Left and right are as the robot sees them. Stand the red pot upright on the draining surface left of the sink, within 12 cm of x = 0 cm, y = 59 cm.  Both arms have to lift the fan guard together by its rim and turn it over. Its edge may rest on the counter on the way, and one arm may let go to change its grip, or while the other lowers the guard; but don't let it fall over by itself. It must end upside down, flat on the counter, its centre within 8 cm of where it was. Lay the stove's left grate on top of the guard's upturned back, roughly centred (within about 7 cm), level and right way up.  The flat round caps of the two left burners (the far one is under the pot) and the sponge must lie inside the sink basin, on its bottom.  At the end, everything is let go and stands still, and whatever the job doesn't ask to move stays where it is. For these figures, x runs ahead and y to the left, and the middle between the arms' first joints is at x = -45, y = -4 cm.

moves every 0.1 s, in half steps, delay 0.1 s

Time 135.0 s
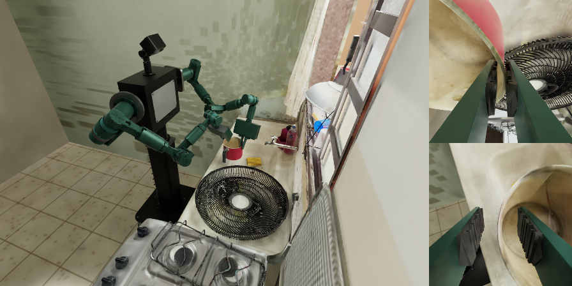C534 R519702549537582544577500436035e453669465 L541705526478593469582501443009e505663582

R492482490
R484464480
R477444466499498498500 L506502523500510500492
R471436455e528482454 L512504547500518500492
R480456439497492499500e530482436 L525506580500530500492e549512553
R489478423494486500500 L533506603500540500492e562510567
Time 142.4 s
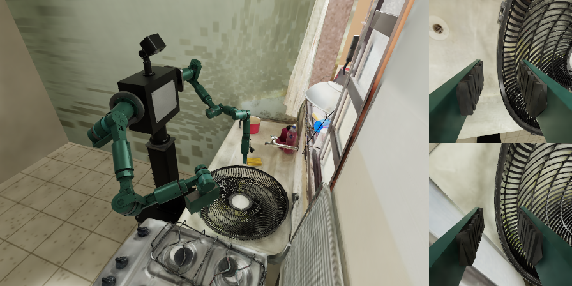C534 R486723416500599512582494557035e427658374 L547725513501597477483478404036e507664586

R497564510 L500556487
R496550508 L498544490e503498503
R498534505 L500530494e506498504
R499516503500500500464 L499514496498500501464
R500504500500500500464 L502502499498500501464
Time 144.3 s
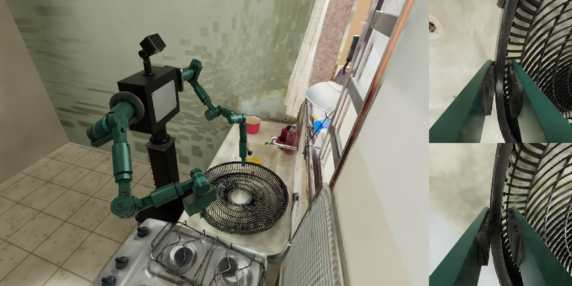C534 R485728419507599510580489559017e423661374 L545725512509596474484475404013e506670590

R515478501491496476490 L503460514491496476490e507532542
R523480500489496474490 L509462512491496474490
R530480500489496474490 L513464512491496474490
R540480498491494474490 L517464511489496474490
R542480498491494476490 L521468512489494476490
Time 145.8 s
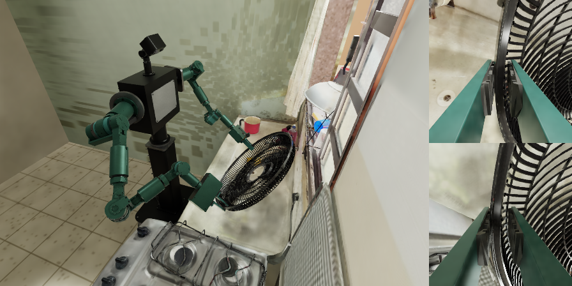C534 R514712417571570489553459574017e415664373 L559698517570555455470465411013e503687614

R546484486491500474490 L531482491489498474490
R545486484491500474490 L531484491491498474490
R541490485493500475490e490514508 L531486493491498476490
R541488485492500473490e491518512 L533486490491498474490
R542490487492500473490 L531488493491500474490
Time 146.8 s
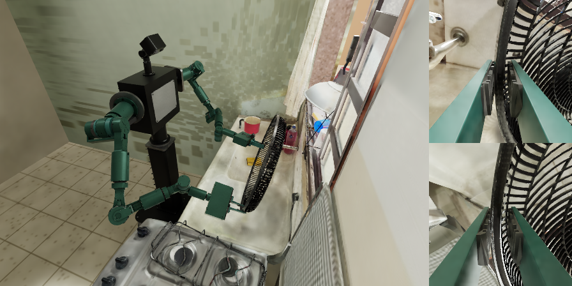C534 R538707408595523481528452583017e407681387 L575691512586505450454469417013e504687619

R529514492494502472490 L520512497492498473490
R526528491495500474490 L516522498492498473490
R521522493494500479490 L514516497494500477490
R518514496495500481490 L514512497495500481490
R509506497498500490490 L509506501498500488490
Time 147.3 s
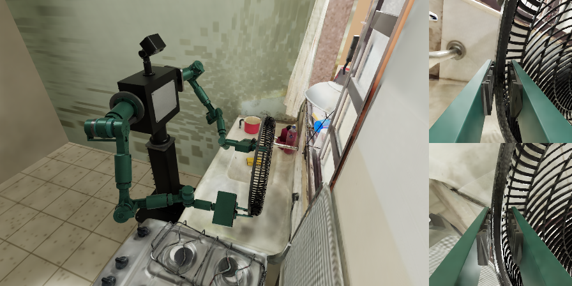C534 R545711406598499480517453586017e403695406 L578694510585481451447474419013e505686615

R504504499e505502507
Re505496490
hold
hold
hold
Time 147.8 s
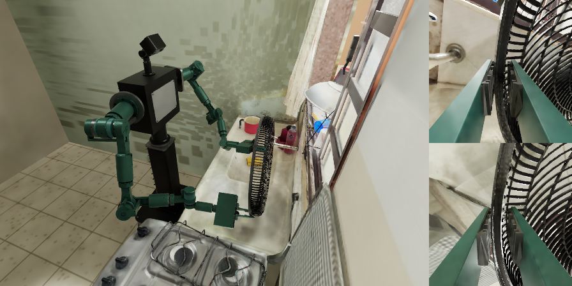C534 R546711406598499480517453586017e403697411 L579694511585480451447474419013e504685613

R500500500500502500520
R500500500500502500520
R500498500500500500515
hold
hold
hold
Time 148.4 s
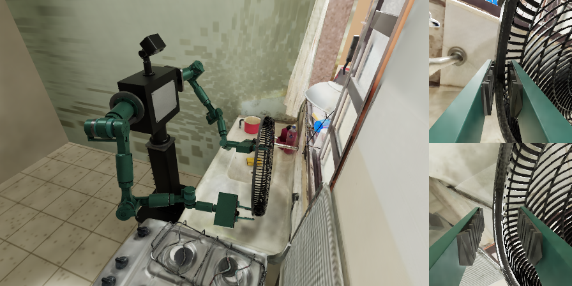C534 R546710405598498479518451586035e402697411 L580693511585479451447476418013e505685613

hold
R479500506
R457502509
R444500516
R440492524504500501500
R464474536512502498500
R491458546516504498500
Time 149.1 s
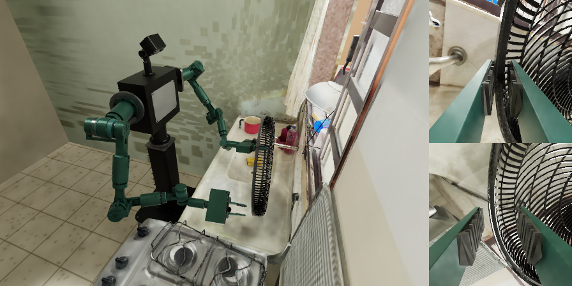C534 R534708411598499478518449584035e395698410 L580694511585479452448476418013e505685613

R508438563525506498500
R516424575531506497500
R522414584533504497500e558504532
R521412582533506497500
R520406578535506496500
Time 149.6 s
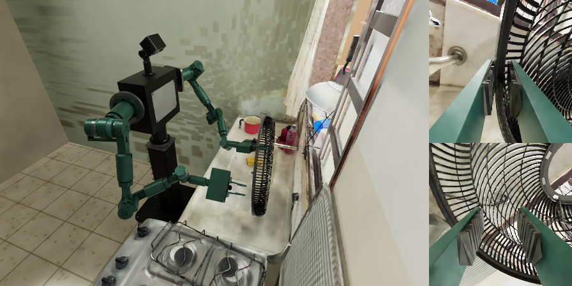C534 R537690428596502473521431569035e403698416 L580694511585479452448476418013e505685613

R518404574535506496500
R516398569535506496500
R515394565537506495500
R513392555535508496500e587470581
R512388551535508496500e593458581
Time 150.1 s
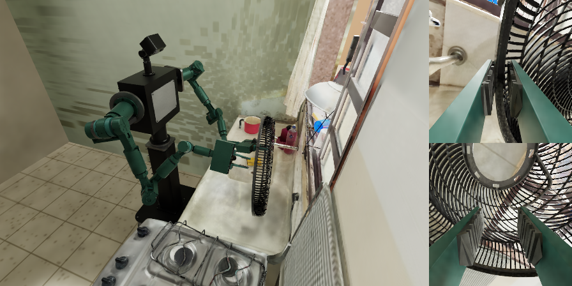C534 R541664445595509469522412542035e422696438 L580694511585479452448475418013e505685613

R511382547534506494500
R509384542535506496500
R508382540537506495500
R508382540537506495500e595406551
R506398534528506496500e588408519
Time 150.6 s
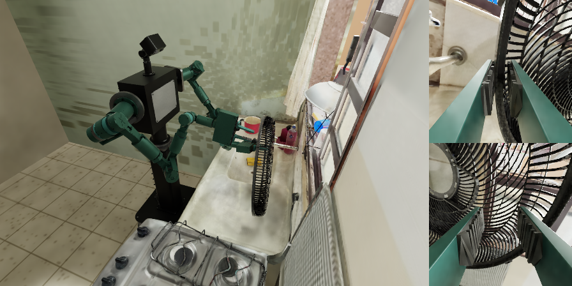C534 R544633457593516466521403510035e443681460 L580694511585479452448475419013e505685613

R505412526522504496500
R504444518516502498500
R502466512510502498500e534460483
R500486506e525478470
R499494498
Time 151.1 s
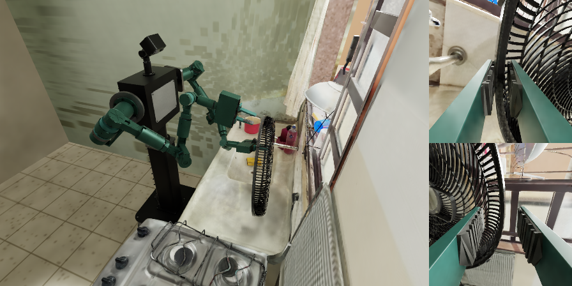C534 R545617462592519466518402493035e457665463 L580694511585479452448475419013e505685613

hold
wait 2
R514510493498498494500
R526520484496496489500
R536520481498498494500e506510439
R543512483e520488444
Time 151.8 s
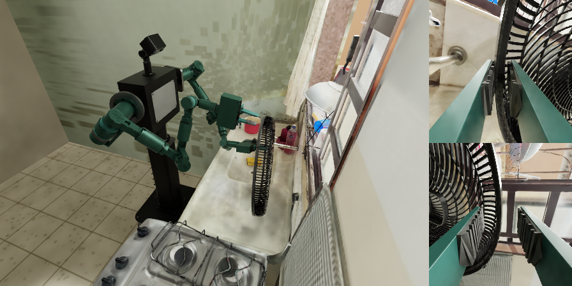C534 R550621460593516468515401495035e458667457 L580694511585479452448475419013e505685613

R534504488
R523502492
R511500496500500500464
R503500497500500500464e505496490
R500500500500500500473e503498490
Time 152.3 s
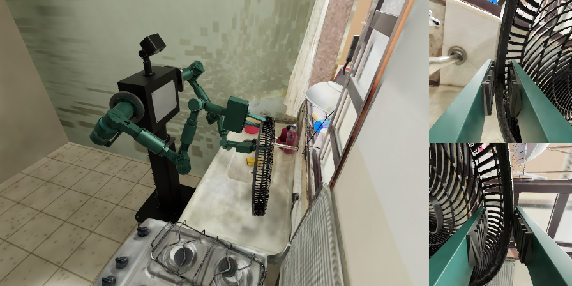C534 R555620458593515468514401495021e460666451 L580694511585479452448475419013e505685613

R500500500500500500485
R500500500504500499488
R499500498504502499488
R500500500504500499488
hold
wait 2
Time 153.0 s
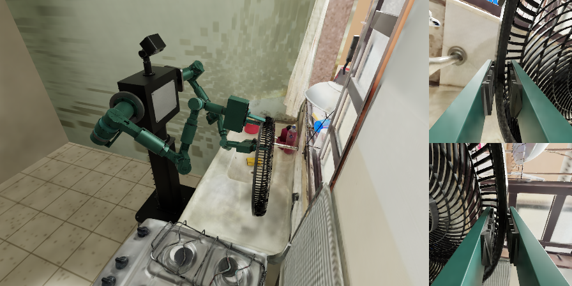C534 R555620458594514468515401498013e460666449 L580693511585479452447475419013e505685613

hold
R481490500499502492490 L502490493503502501505
R464482500496504484490 L505480485505506502500
R456492503494504483490 L507486483508508504500
R455506504490502484490e473538472 L507496483506510504500
R453514504489500483490e467542461 L507502483506508504500
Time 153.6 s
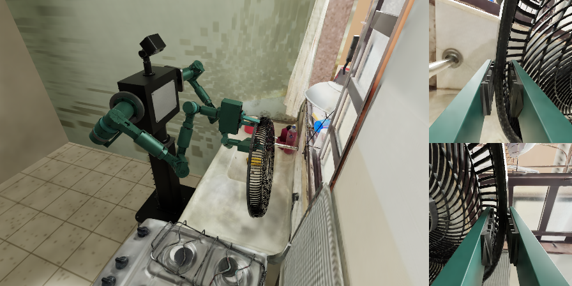C534 R548621457593506464506400498013e456671447 L581692509583483447445480419014e508684615

R452518502491500480490 L504506482508508505500
R450522503489500481490 L501508480508506505500
R450526503491500480490 L500508483508504504500
R453530500489498481490 L498512484508504504500
R455536499489498483490e450534444 L498514484506502504500
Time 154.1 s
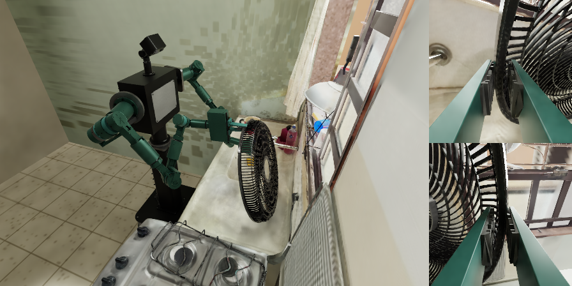C534 R535626457592486463487401504013e444683438 L582694504580491441441487421014e510683616

R461540499491498486490e454526442 L499520485506500504500
R467542497491496486490 L497526486504500505500
R475532496492498490490 L498520490501500504500
R482524496495500493490 L497512492499500504500
R491514499 L498506494
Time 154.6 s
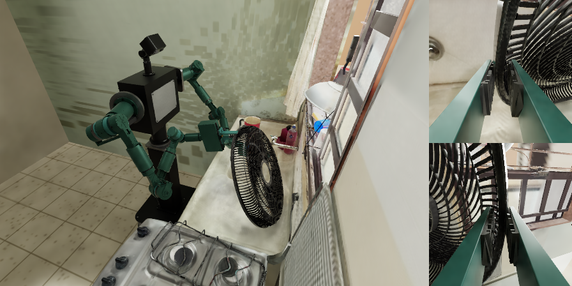C534 R526634456590471467472404510013e432690427 L581699501581496441441493420014e509682612

R496502501e504496488
Re509494490 L500500500495502504500
L500500500495502504500
L500500500495500504500
L500500500495500504500
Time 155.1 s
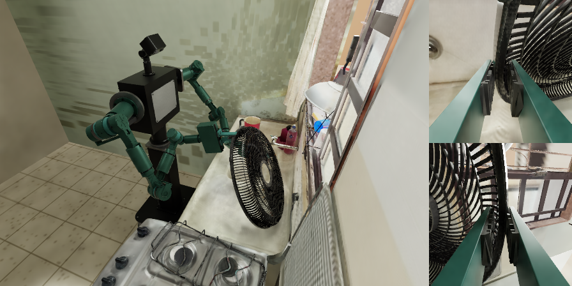C534 R525635456590470467472405510013e431690425 L581699501580496441441493420014e509682612

L500500500495500504500
L499500498495500504522
L499500498495500504522
L500498500500500500515
hold
hold
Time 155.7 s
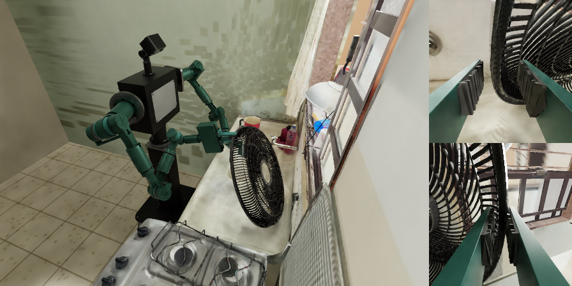C534 R525635456590470467471405508013e431690425 L581700501580497441441490420036e508683614

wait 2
L483500512
L465500526
L451502552501502497500
Re510490488 L444500569504502492500
R483512506e500498487 L447500594509506484500
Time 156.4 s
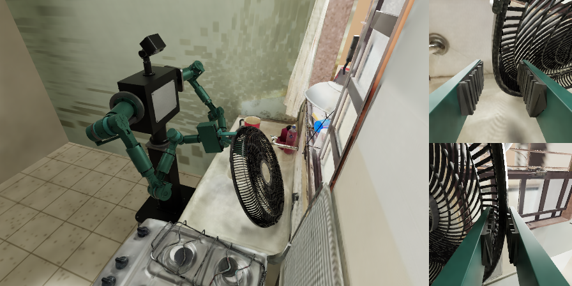C534 R525635456590470467472404509013e431691425 L572700508579496439439493421036e508686622

R465522510499500498490 L451494605512510479500
R446538515499500496490 L459494606515510476500
R434548517498500494490 L462494596516510473500e499496615
R429558521499500496504 L465496568519514465500e505488590
R433560520499500496490e450518492 L473498544523516462500
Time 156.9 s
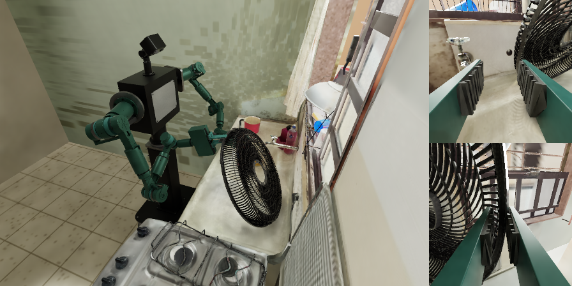C534 R513642460588466468467406510013e423694424 L560698532571487431433516427036e509687651

R437564519499500496495e457512488 L481494524522518460500
R437566519498498494495 L485496512521518458500
R438570518499500498495 L488496507521516458500
R440570515 L487496505523518458500
R443574514501500504504 L488496507524518460500
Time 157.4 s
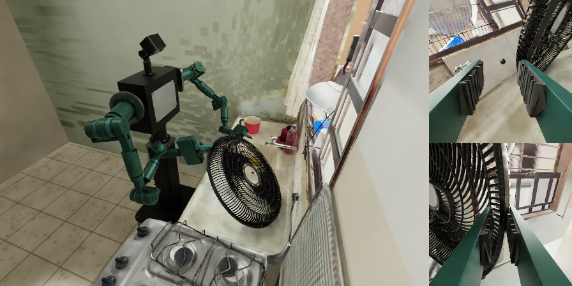C534 R496660465587463468464407511014e408699424 L555696537553479418436554445036e516680662

R448578515503498508500 L489496506522516460500
R452576513503500509508 L487498505520516461500
R452576513503500509500 L488496507522518460500
R453580512502500510514 L488496507523518458500
R457582511502500512500 L489496506521518458500
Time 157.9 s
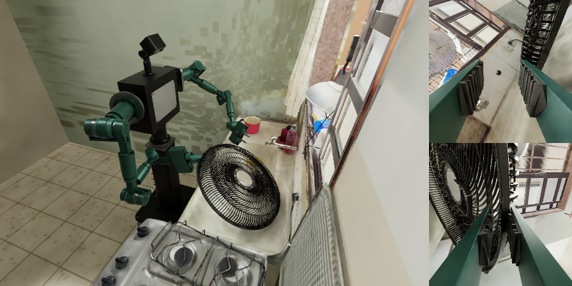C534 R482684469590472468473404508021e395701427 L551695539528483406459587472036e525668667

R463584509502500512500 L489498506522516460500
R467584508503500509493 L488496507521516458500
R470584506503500509500e488502515 L488496507521518458500
R474586505502500510500 L489498506522518460500
R481590505502500512505 L493496505515512471500
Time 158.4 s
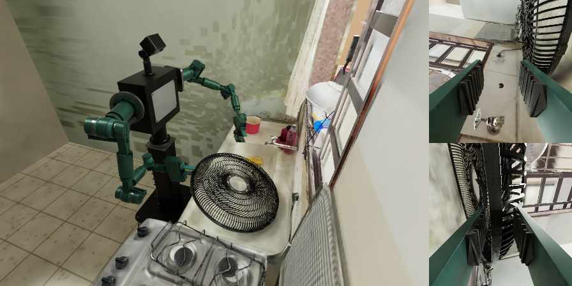C534 R474704471592480467481402505028e388702431 L547695540510494401488599493036e531658670

R484590504503500514500 L497496503508508482500
R488576502505500513505 L499498503505504490500
R494562500502500510500
R497542499500500506500
R500522500
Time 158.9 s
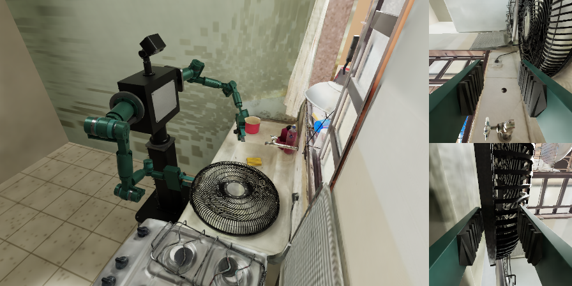C534 R471725472594493467493400502036e386702435 L546695540504500400500600500036e534653671

R500510500500500500519
R500508500500500500518
R496508501500500500526
R492508503499500498516
R484508504499500498518
